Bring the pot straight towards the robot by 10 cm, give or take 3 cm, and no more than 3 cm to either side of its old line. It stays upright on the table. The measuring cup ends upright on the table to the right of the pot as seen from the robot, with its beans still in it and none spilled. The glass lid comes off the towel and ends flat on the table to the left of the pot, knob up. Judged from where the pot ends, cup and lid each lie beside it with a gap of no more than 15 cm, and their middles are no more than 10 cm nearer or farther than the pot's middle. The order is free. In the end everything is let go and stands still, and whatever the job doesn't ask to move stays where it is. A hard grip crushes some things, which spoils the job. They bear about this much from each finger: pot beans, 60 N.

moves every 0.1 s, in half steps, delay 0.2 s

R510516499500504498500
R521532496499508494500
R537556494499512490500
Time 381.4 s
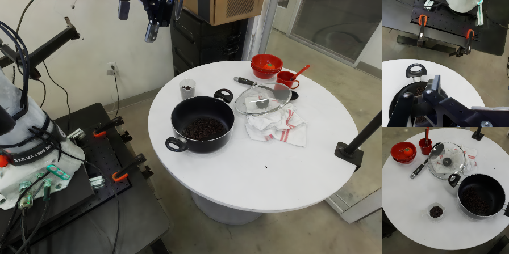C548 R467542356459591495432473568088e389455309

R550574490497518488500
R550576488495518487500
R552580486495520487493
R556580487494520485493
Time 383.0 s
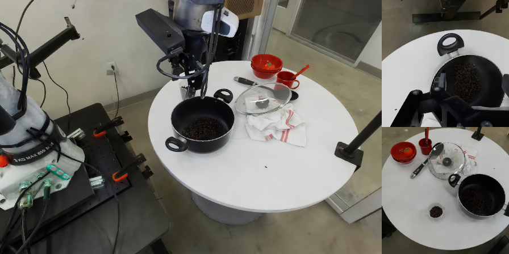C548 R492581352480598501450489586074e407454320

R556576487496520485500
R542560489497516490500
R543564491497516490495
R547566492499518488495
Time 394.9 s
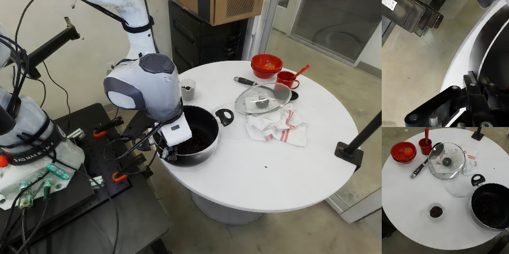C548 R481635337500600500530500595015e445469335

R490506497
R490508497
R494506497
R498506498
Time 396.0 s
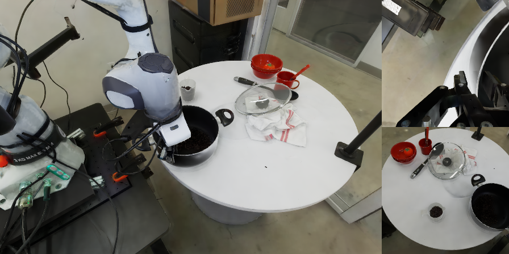C548 R480635336499600500531500595028e444468335

R509386529500496498511
R508374563502480496515e346422457
R496376596504468497507e355430430
R486412615508458499507e398452447
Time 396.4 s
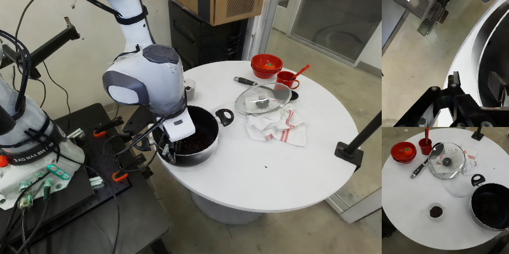C548 R484627336499600497528503596045e435464337

R484448617508456501500
R488478583506466501500
R497500572500462500500
R507508575500456500500
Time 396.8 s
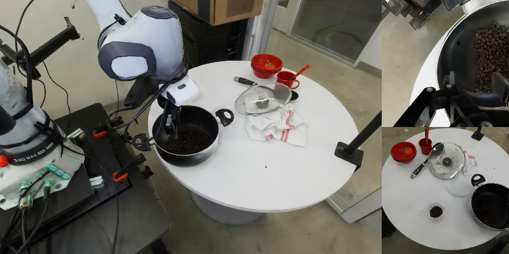C548 R482616353500600500509500600052e422458333

R512508566500464500500
R515514576498462500505
R516516583498458500505
R514516570498464500500
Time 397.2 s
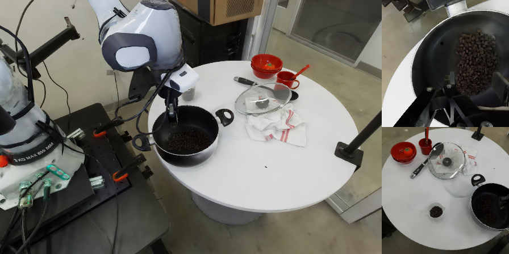C548 R482616362500600501491499600053e422458337

R515518578498460502500
R516520585498456502500
R515516572498464502500
R516518581500462500500
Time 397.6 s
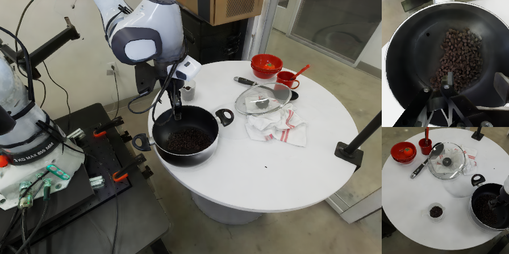C548 R483617373500600500472500596057e424460342

R516520587500458500500
R513518572500464502500
R512518580500462502506
R513520588500456502506
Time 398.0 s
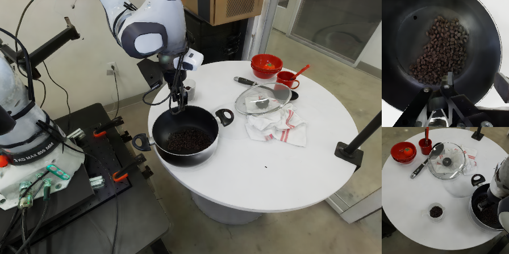C548 R484618384500600500454500589057e426462347

R513518576500464500500
R512518582500460500500
R513520588498456500500
R513518574498462500500
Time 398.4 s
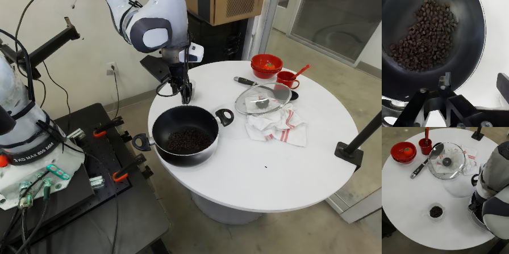C548 R485619394500600500440500580063e428465352

R514518582498460500500
R516520587498454500500
R515518572498460500500
R516520581498458500505
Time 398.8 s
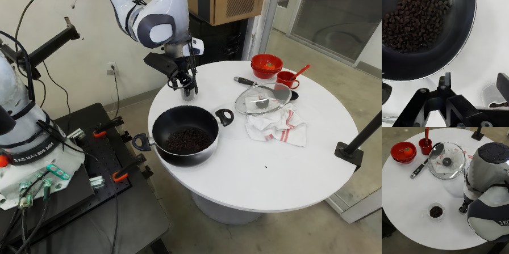C548 R486620405500600500426500567063e429468357

R516522587498454500505
R513520574498462500500
R514520582498460500500
R515520589498456500500
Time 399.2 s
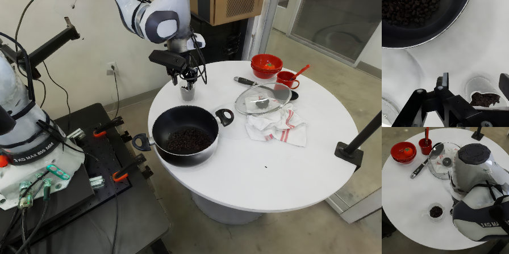C548 R487622416500600500415500552068e431471361

R515518576498462500500
R514520584500458500505
R515522590500454500505
R513520578500460500500
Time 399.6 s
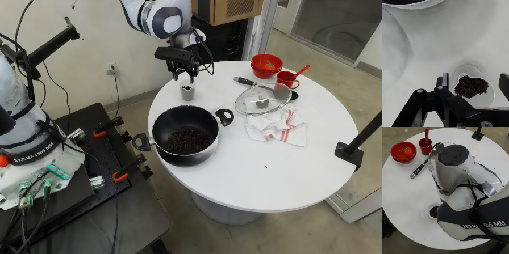C548 R488623426500600500407500536069e433475366

R516522585500460500500
R516522583498458500500
R517520579498462500500
R515520574500464500500
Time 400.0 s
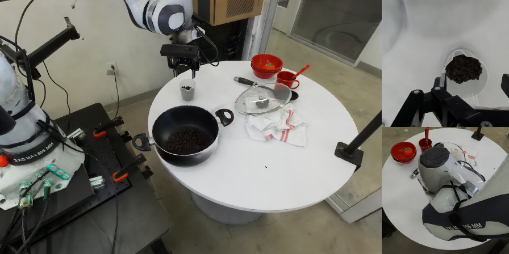C548 R489624437500600500402500517073e435480370

R514518564500468500500
R511518556500472500500
R510516548500476500500
R511514544500480500500
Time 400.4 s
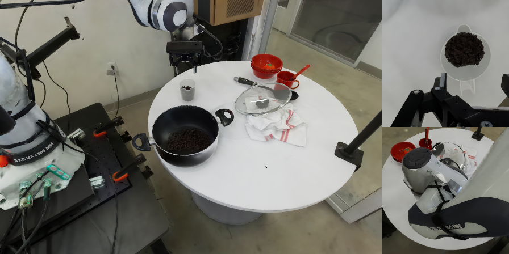C548 R490625445500600499400500503073e437484373

R510512535500484500500
R508510531500486500500
R507510529500486500500
R506510531500484500500
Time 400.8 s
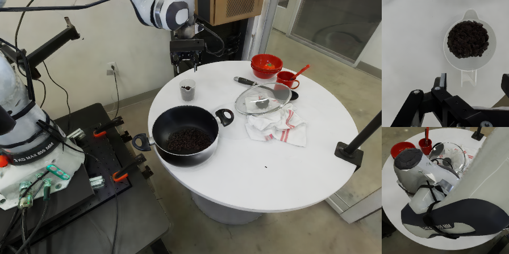C548 R491626449500600499400500497073e438487375

R506510531502484500500
R505510527502488500500
R506510521500490500500
R504510515500492500500
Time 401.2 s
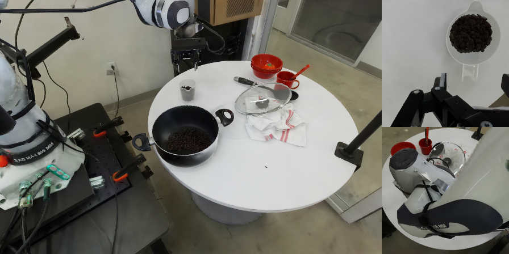C548 R491626452500600499400500492073e439488376

R505508513500494500500
R505508513500494500500
R503508512500494500500
R503508510
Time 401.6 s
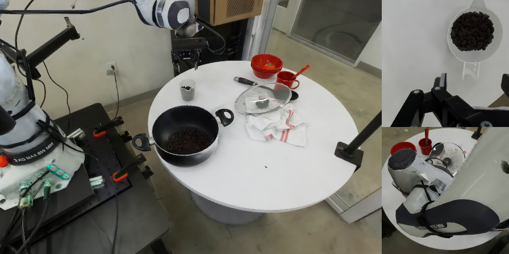C548 R491626453500600499400500491073e439489376

R503506506
R502504504
hold
hold
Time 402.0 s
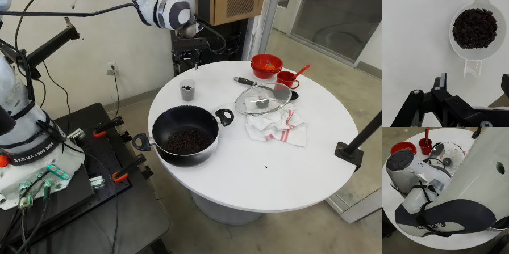C548 R491627454500600499401500489073e440490377

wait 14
R496518500500504500500
R492536503500508500500
R492536503500508500500
R491548507502508498500
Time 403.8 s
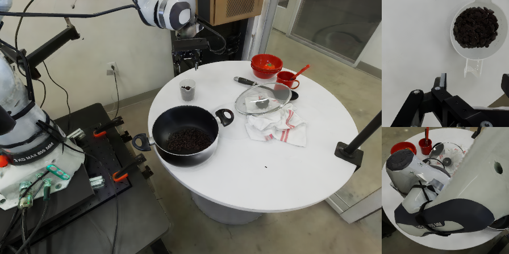C548 R491628454500600499401499489073e440491377

R497552512502508498500
R500552514504508497500
R504548515504508497500
R508540517504506497500
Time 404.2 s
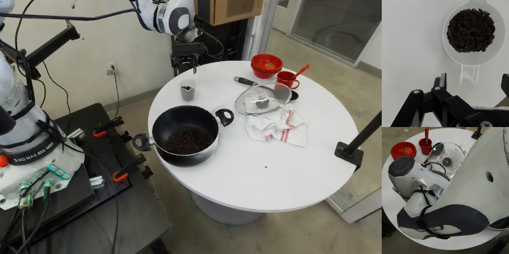C548 R489634453498600498400498491073e441493378

R510534517504506497500
R512532520504506497500
R512532520504504497500
R512532518504504497500
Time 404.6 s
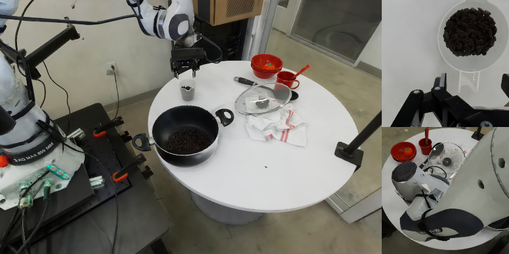C548 R488637453498600497400498492073e442496379

R512532518504504497500
R510526517505504495500
R512520518505504495500
R512516516505504495460
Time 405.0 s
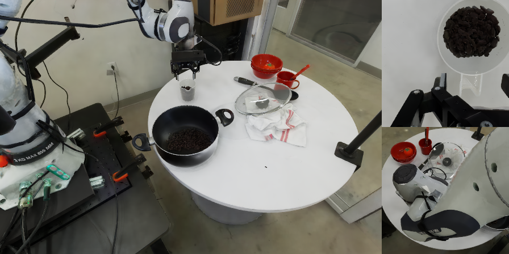C548 R488640453498600498400498492073e442497380

R512512516504504497460
R512512514504504497460
R512512514504504497460
R509512511502504496460
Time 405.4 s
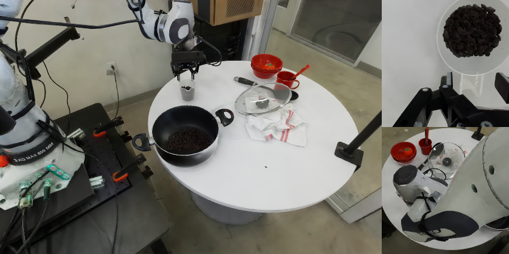C548 R489641454498600498400498492049e442498381

R505510509502502498462
R501506506500502498472
R500504504500502500474
R500504502500502500474
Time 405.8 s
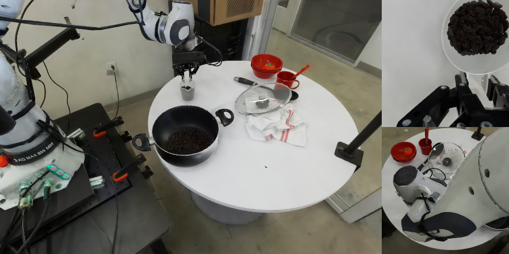C548 R490642455500600499400500494026e442499381

R500504500502500500474
R500504500
R500504500
R498504498
R498504498
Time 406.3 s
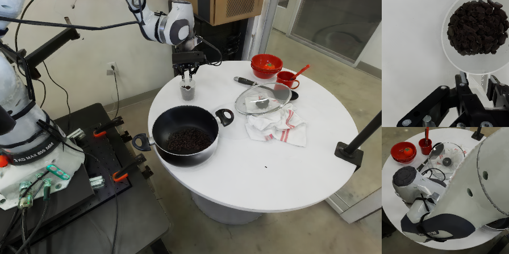C548 R490642455500600499400500494026e442500382

R498504498
R498504498
R498504498
R498504498
R498504498
R498504498
R498504498
R498504498
R498482496
R498462496
R498418496
R497376496
R498334484498502502490
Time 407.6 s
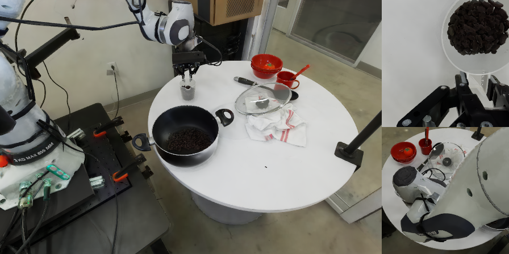C548 R490641456501600500400501494026e441498381

R491356473
R485348458495504505490
R491354426495510505490
R498350401495518505490
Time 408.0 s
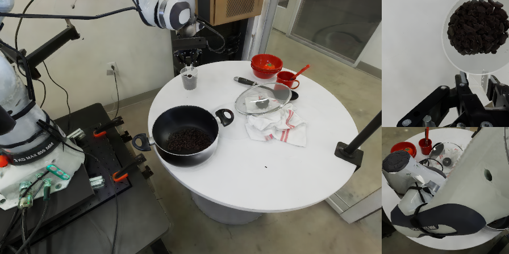C548 R493623458502600502400502495026e439490377

R495382409495514505490
R494404401495518505490
R490426396495520505490
R493438390495522505490
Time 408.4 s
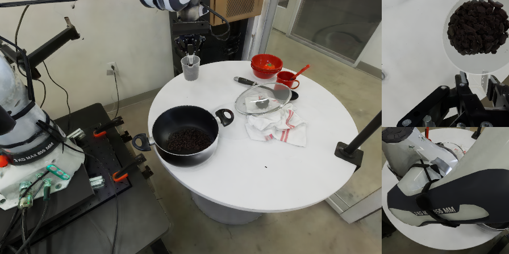C548 R497608450502600502400502503026e436480369

R489448406495518505490
R492454402496520503490
R494458397498522504490
R497462389498526504490
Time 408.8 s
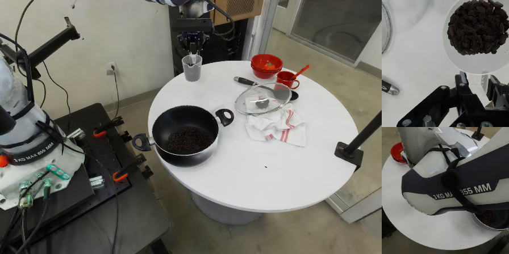C548 R499604440501600501401501512026e434474364

R495466405500520504490
R497468405500522502490
R497470405500522502490
R500474397502526502490
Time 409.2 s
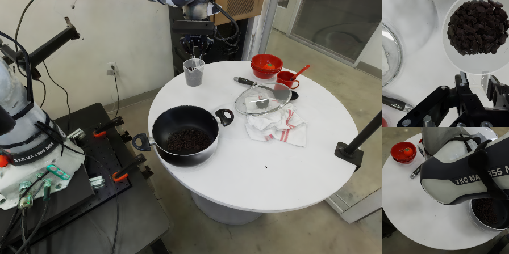C548 R503602427500600499403501525026e433470358

R496474415502520502490
R497474411502522500490
R499474409502522500490
R500474401502526500490
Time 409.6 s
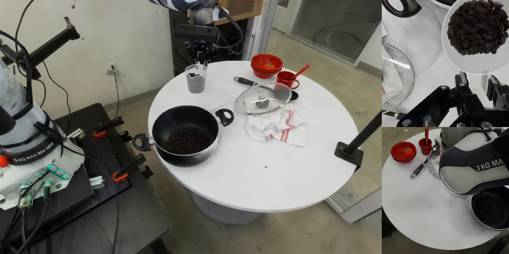C548 R507602415500600499407501536026e433468354

R494474417502520502490
R496474415502522502490
R496474413502522502490
R499476405502526500490
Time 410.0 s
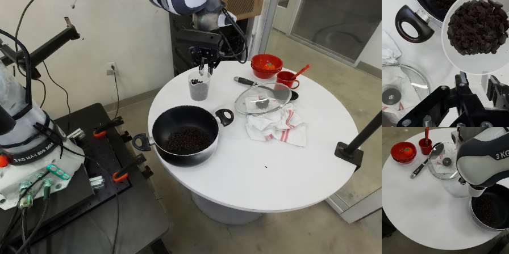C548 R511601403500600499412501547026e432466350

R494476421502520500490
R494478419504522500490
R494478417504522500490
R499478407504526502490
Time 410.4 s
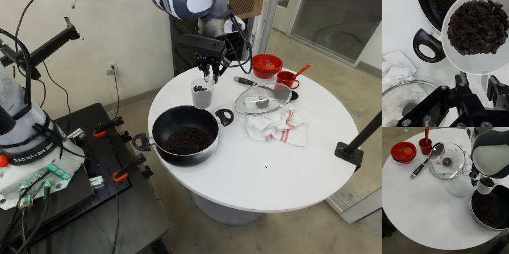C548 R514601392500600498417501556026e432465347

R493478423502520502490
R496476421502522502490
R496478421504522500490
R498478413504526500490
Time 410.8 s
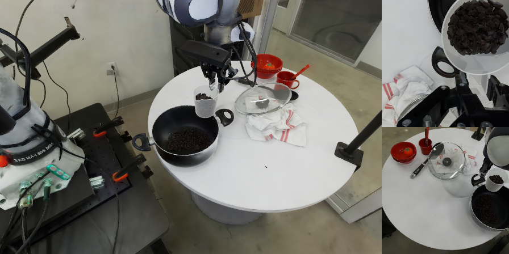C548 R518601379500600498425501566026e433464343

R493480429504520502490
R493480425504522502490
R495480425504522502490
R498480417504526502490
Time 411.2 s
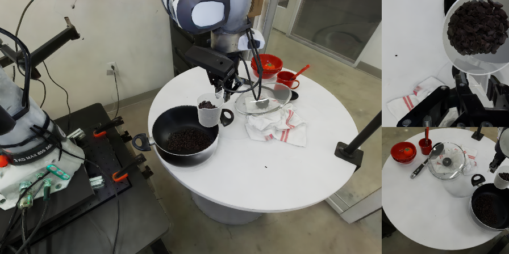C548 R522601367500600498433502574026e433463340

R494480431504520502490
R495486429504520502490
R495492429504522502490
R497496421504524502490
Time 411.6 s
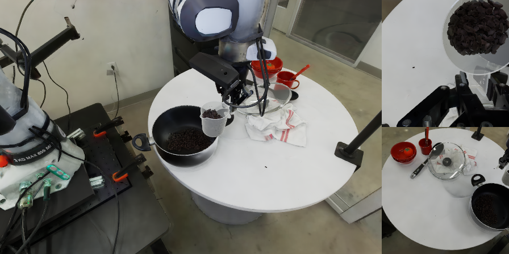C548 R526601355500600498442502582026e434463337

R496498437504520502490
R498514437502520502490
R501530440502520502490
R506546434502520502490
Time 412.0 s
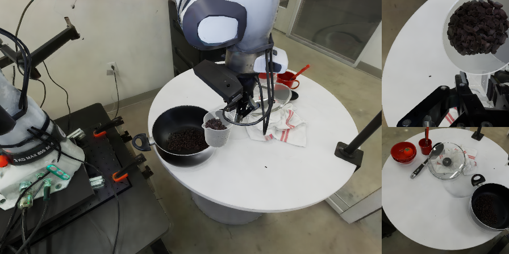C548 R528601344500600499452501588026e436464335

R503540446502516502490
R504552454502512502490
R506562465502510502490
R508574467504508502490
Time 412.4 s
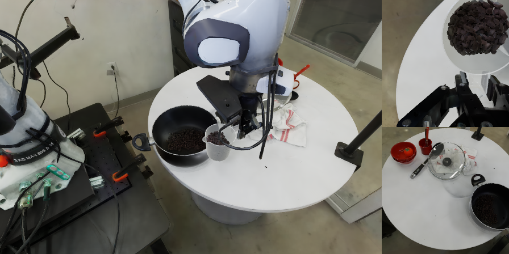C548 R529608334500600499462501592026e441467336

R505562476
R504570486
R502576496504500500490
R502580502
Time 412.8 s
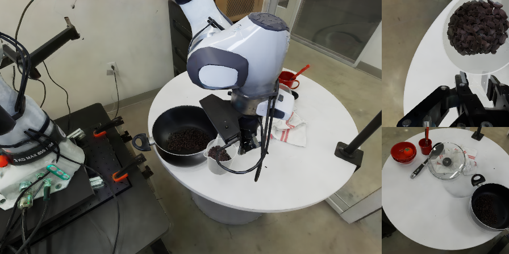C548 R530618329500600498467502594026e448472337

R500570504
R499562506
R501552508
R501542510506496503490
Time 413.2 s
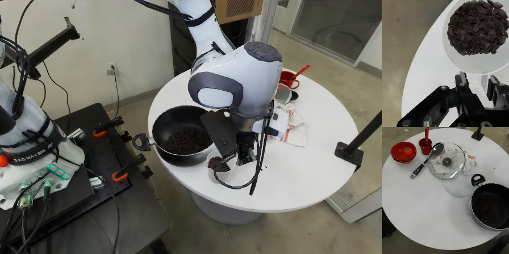C548 R530630327500600498468502595026e455478338

R501534510506496503490
R501526510506496501490
R499518510
R499514512506496501490
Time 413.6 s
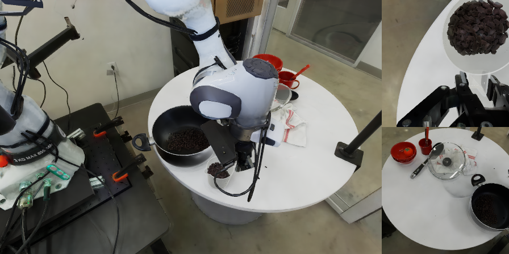C548 R531637327500600498468502595026e459483339

R497512512506498501490
R497512512506498501490
R497512512506496501490
R497508512506496501490
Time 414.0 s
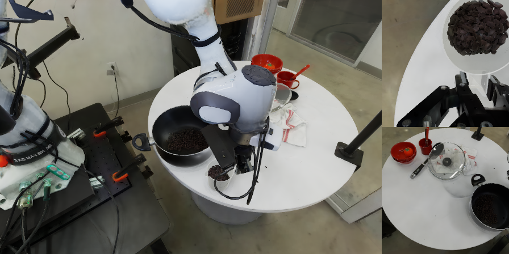C548 R531640327500600498468502595026e461485339

R497504512506496501490
R497500512506496503490
R495500511504496502490
R495500511504496502490
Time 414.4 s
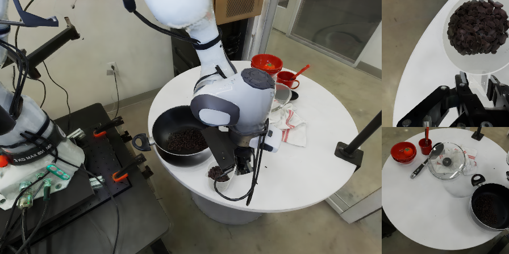C548 R531641328500600498468502595026e462486339

R495500511504496502490
R493500509
R493500507
R493498505
R491498505
R491498505
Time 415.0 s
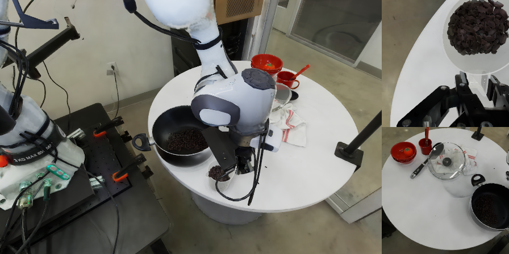C548 R532642328500600499466501594026e462486338

R491498505
R491498505502500502523
R491498505502500502524
R491498505502500502524
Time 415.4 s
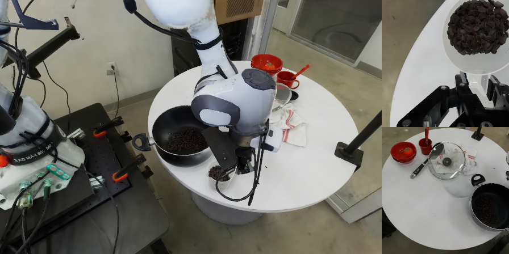C548 R532642328500600499466501594026e463486338

R494498501502502502515
R497496496500502500505
R497496496
R498494496
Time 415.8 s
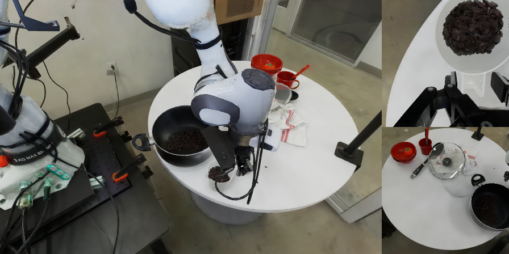C548 R531642329499600500466500594049e463486338

R498494498
R498494498
R500494498
R500494498
R500494498
R500474498
R500454498
R505414505502500500509
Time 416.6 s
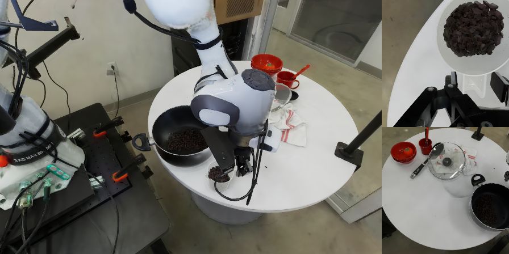C548 R531642329499600500467500594049e462485338

R508382515506498501509
R526390535514496502505
R540412549522494503500
R552440555526492503500
